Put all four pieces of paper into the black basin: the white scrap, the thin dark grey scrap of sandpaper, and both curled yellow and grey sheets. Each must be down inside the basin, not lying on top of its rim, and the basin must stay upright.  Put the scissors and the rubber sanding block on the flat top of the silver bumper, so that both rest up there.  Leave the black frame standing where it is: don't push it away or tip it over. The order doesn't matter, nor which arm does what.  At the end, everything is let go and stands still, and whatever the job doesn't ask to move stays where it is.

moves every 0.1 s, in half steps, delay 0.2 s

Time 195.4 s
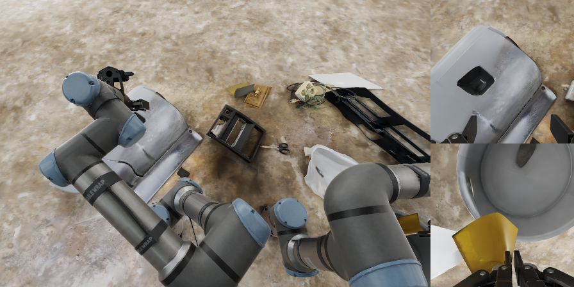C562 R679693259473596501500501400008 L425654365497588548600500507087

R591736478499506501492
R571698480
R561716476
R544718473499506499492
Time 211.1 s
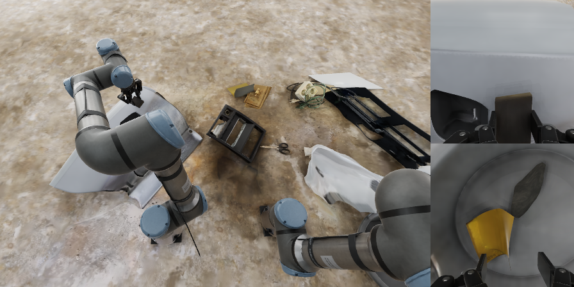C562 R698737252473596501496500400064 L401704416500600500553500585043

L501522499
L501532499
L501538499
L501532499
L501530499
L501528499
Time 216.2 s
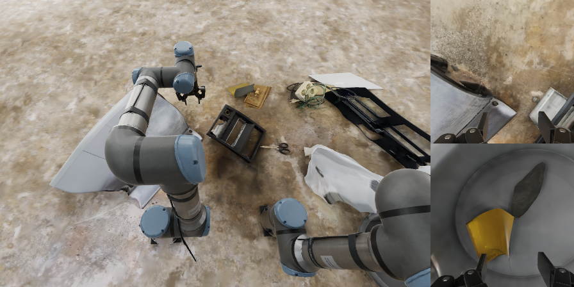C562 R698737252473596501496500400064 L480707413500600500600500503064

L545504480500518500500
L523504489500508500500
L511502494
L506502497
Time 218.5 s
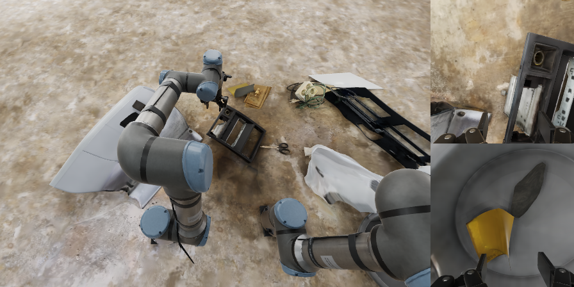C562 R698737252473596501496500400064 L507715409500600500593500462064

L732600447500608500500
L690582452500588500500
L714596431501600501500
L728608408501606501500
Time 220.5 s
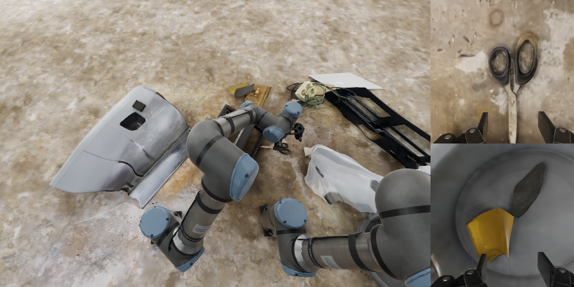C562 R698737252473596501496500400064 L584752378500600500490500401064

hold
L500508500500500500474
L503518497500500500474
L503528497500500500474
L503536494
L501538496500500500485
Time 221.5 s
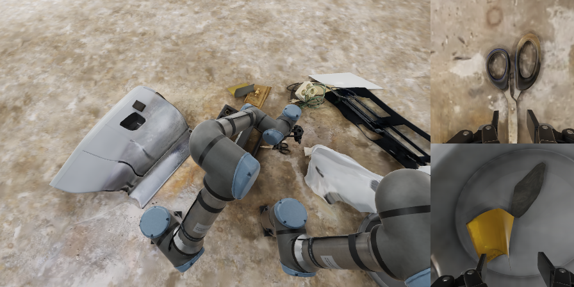C562 R698737252473596501496500400064 L585757378500600500489500401037

L499516499
L499512499
L499508499500500500462
L499504499500500500462
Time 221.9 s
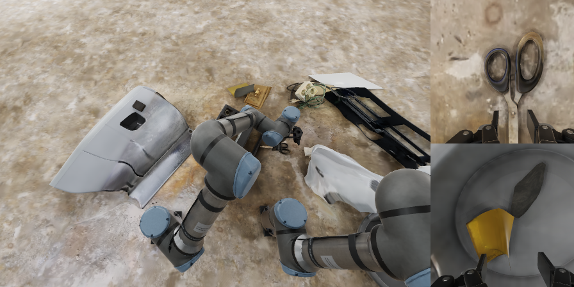C562 R698737252473596501496500400064 L585760378500600500489500401037

L499502499500500500462
hold
L500500500500500500473
L500500500500500500487
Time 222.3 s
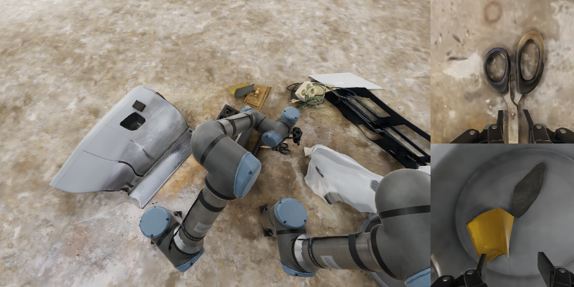C562 R698737252473596501496500400064 L585760378500600500489500401013

L500498500500500500488
L500498500500500500488
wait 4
L503488500
L507478499
L511468500
L514462500
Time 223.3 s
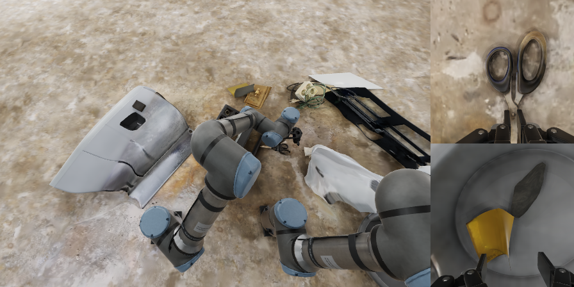C562 R698737252473596501496500400064 L584760377500600500489500401012

L514458500
L514458500
L511466500
L508476500
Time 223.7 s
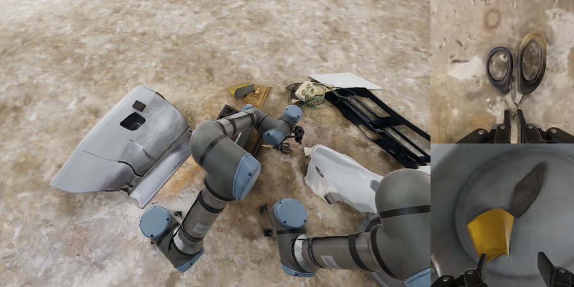C562 R698737252473596501496500400064 L586756377500600500489500401012

L506486500
L504492501
L503494503
L501496501
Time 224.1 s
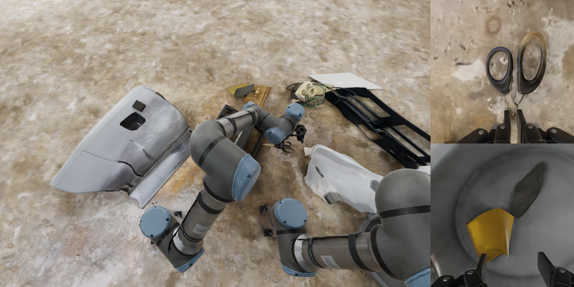C562 R698737252473596501496500400064 L587753377500600500489500401012

hold
hold
hold
hold
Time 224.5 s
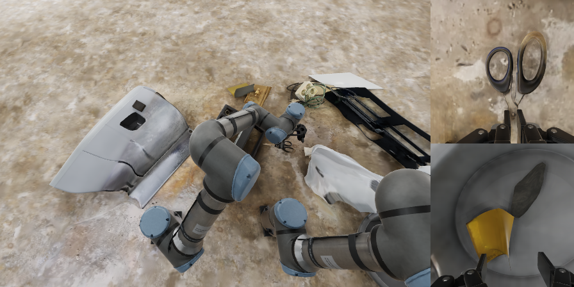C562 R698737252473596501496500400064 L587752377500600500490500401012

hold
L477476517500488500490
L418410551500462500490
L337330586500426500490
L347344579500432500490
L295298583500410500490
L340350558499430501490
L315334549499422501490
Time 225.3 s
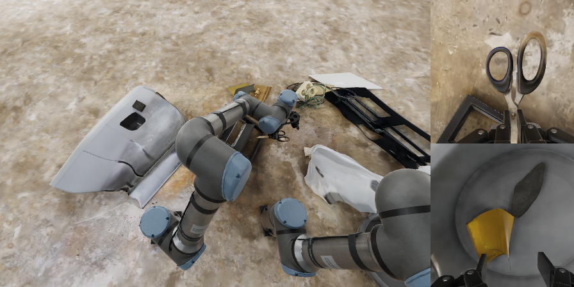C562 R698737252473596501496500400064 L571735386501600500515500401012

L336358534499430501490
L374394521500448500490
L415430511500466500490
L452464506500480500490
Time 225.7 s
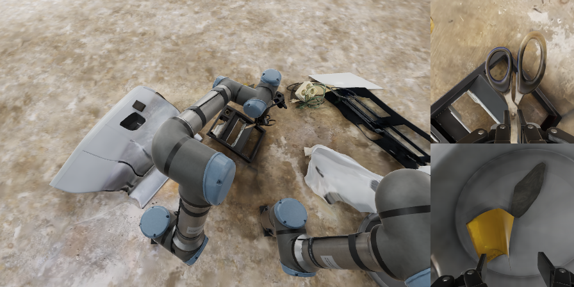C562 R698737252473596501496500400064 L551716392500600500545500410012

L475484503500490500490
L487494501
L492498500
L496500499
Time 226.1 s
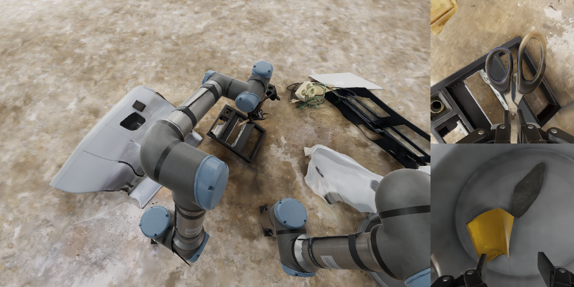C562 R698737252473596501496500400064 L545711393500600501552500414012

hold
hold
hold
hold
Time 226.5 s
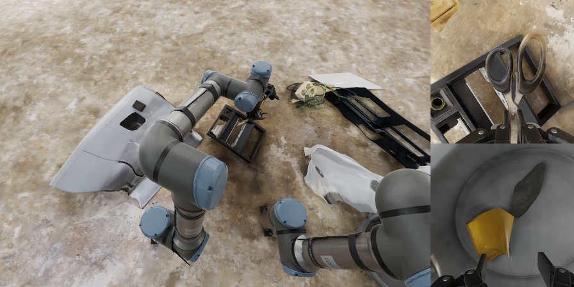C562 R698737252473596501496500400064 L545711393500600500552500415012

L493500507500496500490
L472498525500486500490
L438496554500466500490
L394492583500444500490
L347488613500420500490
L300486634500400500490
L332488609500416500490
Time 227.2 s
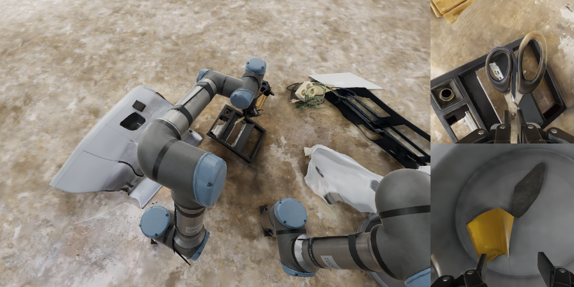C562 R698737252473596501496500400064 L536710400500600500565500424012

L299486613500404500490
L266484614500392500490
L308488590500412500490
L267486592500396500490
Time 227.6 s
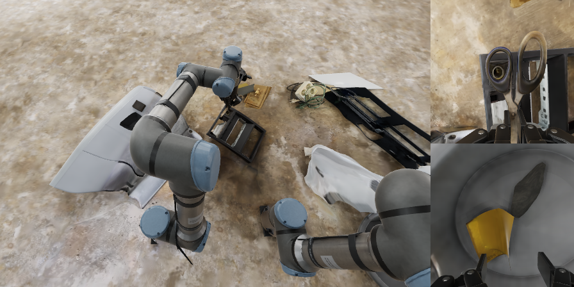C562 R698737252473596501496500400064 L513709414500600500590500456012

L235484586500384500490
L282486565500406500490
L251484559500394500490
L230484546500386500490
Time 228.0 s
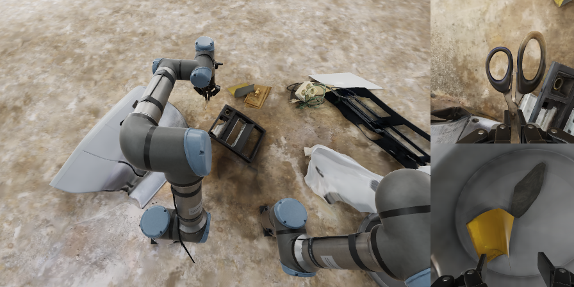C562 R698737252473596501496500400064 L484707425500600500600500499012

L282488534500408500490
L262486522500400500490
L258486510500400500490
L250486498500396500490
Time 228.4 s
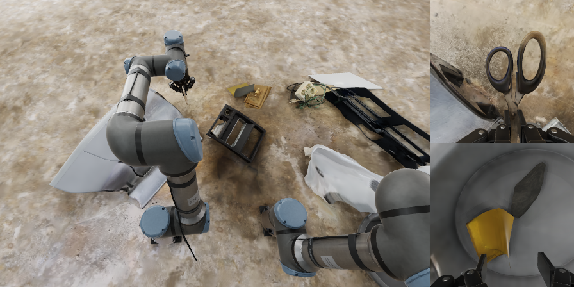C562 R698737252473596501496500400064 L455705430500600500592500540012

L261486490500402500490
L294488483500414500490
L344490483500436500490
L398494489500458500490
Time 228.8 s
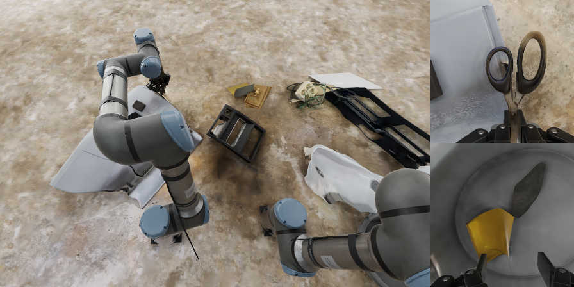C562 R698737252473596501496500400064 L426704430500600500568500574012

L442496493500476500490
L469498497500488500490
L486500500
L493500501
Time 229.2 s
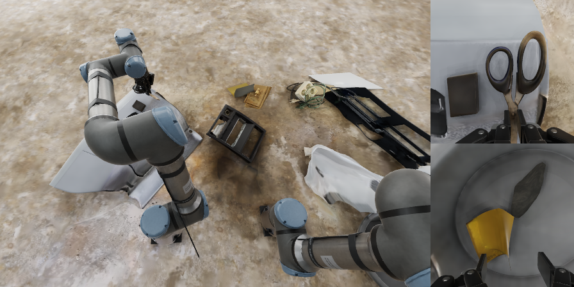C562 R698737252473596501496500400064 L415703428500600500554500584012

L496500501
hold
hold
L500512500
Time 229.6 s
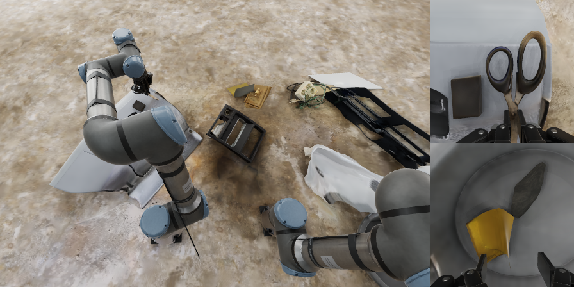C562 R698737252473596501496500400064 L414703428500600500553500585012

L500522500
L500532500
L501538499
L501532499
L501530499
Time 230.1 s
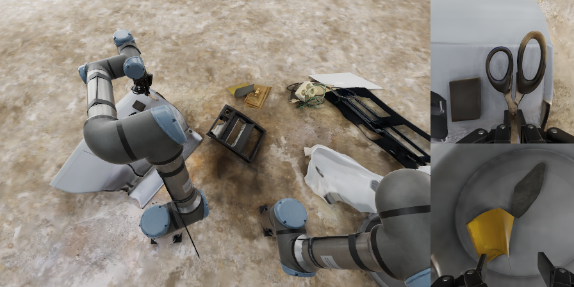C562 R698737252473596501496500400064 L414705428500600500553500585012

L501528499
L501522499500500500521
L501516499500500500521
L501510499500500500521
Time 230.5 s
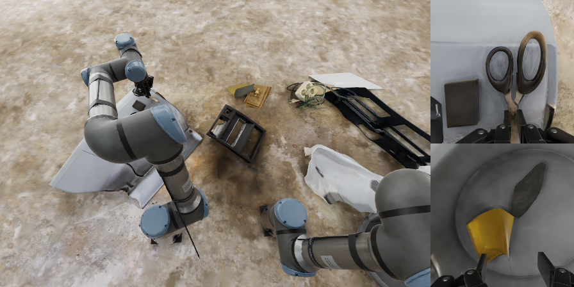C562 R698737252473596501496500400064 L414708428500600500553500585012

L501506499500500500521
L501504499500500500516
hold
hold
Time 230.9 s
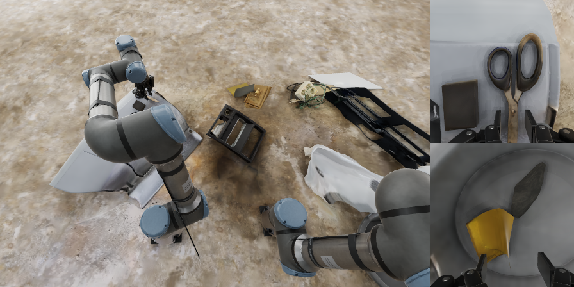C562 R698737252473596501496500400064 L414710428500600500553500585033

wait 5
L501486501
L501474501
L501462501500500500531
L501454501500500500531
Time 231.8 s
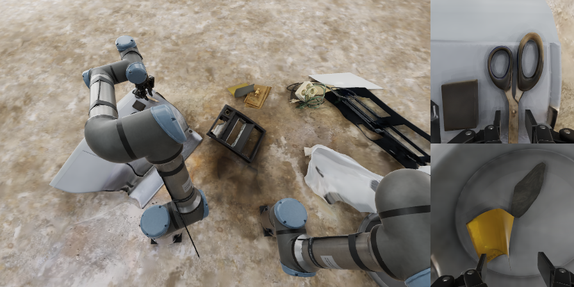C562 R698737252473596501496500400064 L414710428500600500553500585033

L500450500500500500531
L500450500500500500531
L500462500500500500520
L500474500500500500505
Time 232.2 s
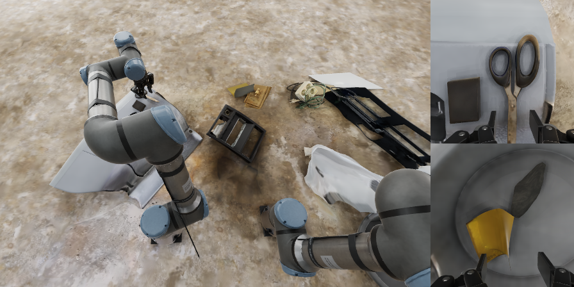C562 R698737252473596501496500400064 L414704428500600500553500585059

L500484500
L500490500
L499494501
hold
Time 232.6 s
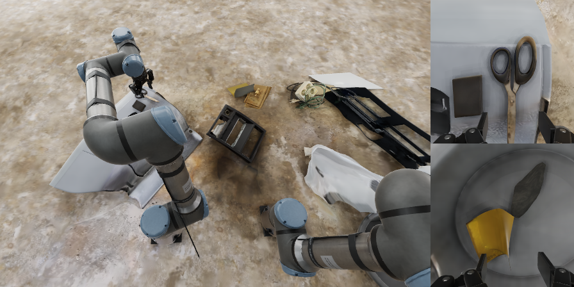C562 R698737252473596501496500400064 L414701428500600500553500585064

hold
hold
hold
hold
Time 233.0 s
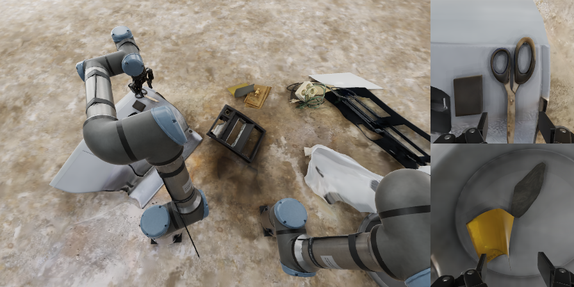C562 R698737252473596501496500400064 L414701428500600500553500585064

hold
hold
hold
L501504499
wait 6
R504490516
R514460559503492503500
R522416624504482507500
R524364697506472511500
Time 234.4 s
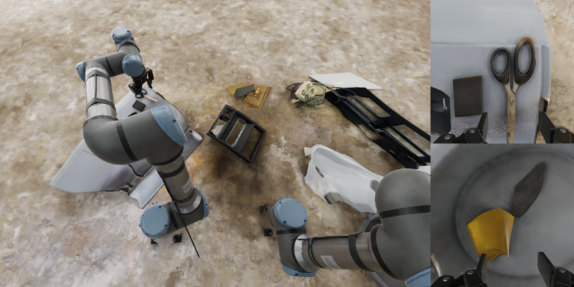C562 R698736253472596501496500400064 L414701428500600500553500585064

R518378674504476510500
R501344716506470514500
R493380663504478510500
R470346699504470513500
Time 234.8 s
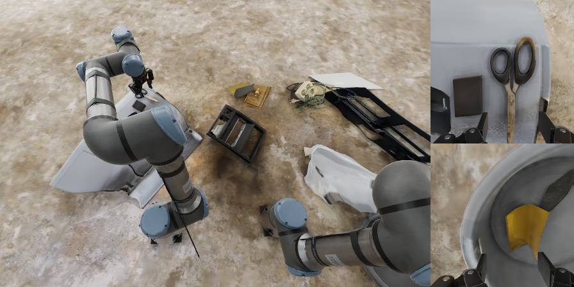C562 R701723274468595500506502400064 L414701428500600500553500585064

R443322723504466516500
R447350682501472513500
R426340687501470513500
R418350664501474513500
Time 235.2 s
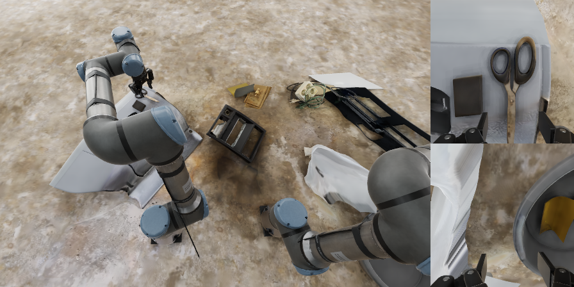C562 R697704298463593497519505402064 L414701428500600500553500585064

R423372636500478511500
R442408595500484508500
R462442558500490506500
R479468530
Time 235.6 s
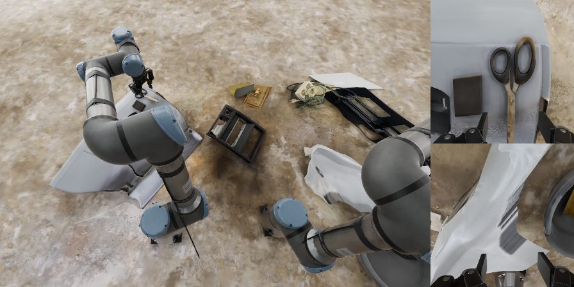C562 R689688317458591493528506404064 L414701428500600500553500585064

R489482514
R494490506
R497494503
R499496501
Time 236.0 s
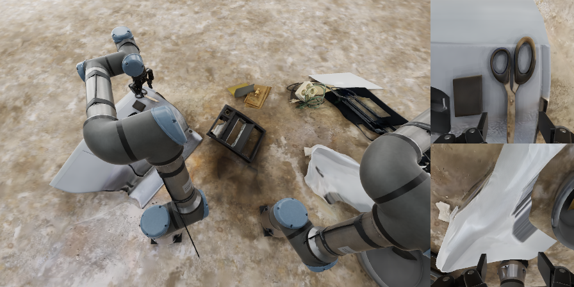C562 R686684320457590492531506405064 L414701428500600500553500585064

hold
hold
hold
hold
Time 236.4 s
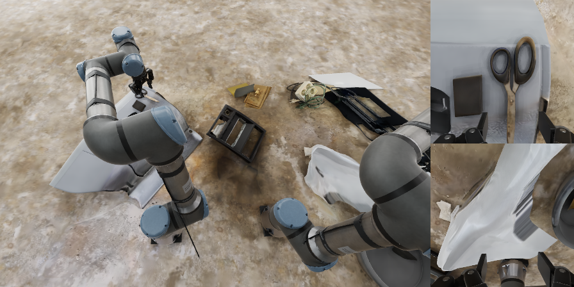C562 R686684321458590492531506405064 L414701428500600500553500585064

hold
R499530533499498501500
R484604615494496506500
R445706716486490511500
R445694702486490511500
R450654657489492508500
R399708694483490511500
R415662647487492510500
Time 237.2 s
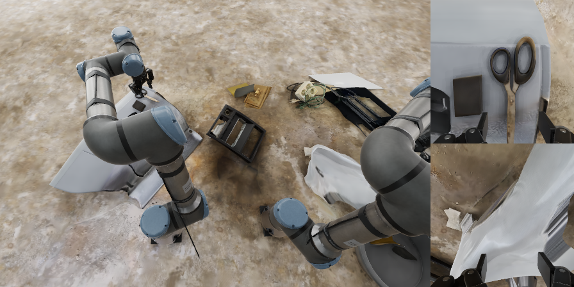C562 R681703342455588487534503406064 L414701428500600500553500585064

R353732692480488511500
R375684644483490508500
R401638605487492507500
R373658604484492507500
